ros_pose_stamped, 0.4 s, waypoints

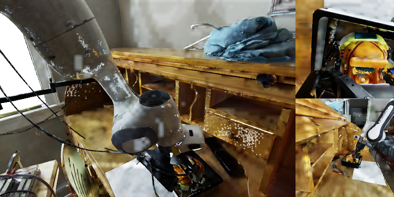R 601 -43 54, 34 11 -93, -32 95 -1, 65. Camera 370 -385 508, 29 88 -38, 94 -34 -6
pose: {position: {x: 0.6014, y: -0.0428, z: 0.0537}, orientation: {x: -0.160, y: 0.970, z: 0.026, w: 0.179}}
gripper: {position: 0.0654}

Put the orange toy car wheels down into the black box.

pose: {position: {x: 0.6019, y: -0.0430, z: 0.0535}, orientation: {x: -0.160, y: 0.970, z: 0.026, w: 0.179}}
gripper: {position: 0.0822}
